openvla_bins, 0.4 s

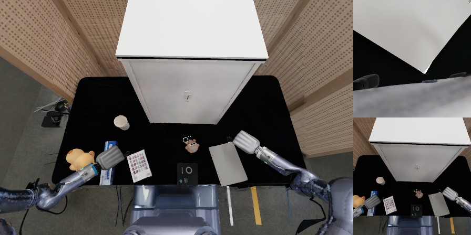R 332 141 817, 2 39 92, -74 -61 27, 91, tips -12 81 134, -17 156 142, -21 85 84, -35 80 71, -51 87 61. L -305 211 791, -16 28 95, 76 -57 30, 89, tips -17 84 133, -12 158 137, 6 84 83, 22 84 71, 39 90 64. Camera 891, 0 -38 -93

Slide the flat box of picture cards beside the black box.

128 128 128 128 128 128 253 128 128 128 128 128 128 128 128 128 128 128 128 128 128 128 147 128 139 122 126 74 255 128 128 128 128 128 128 128 128 128 128 128 128 128 128 128
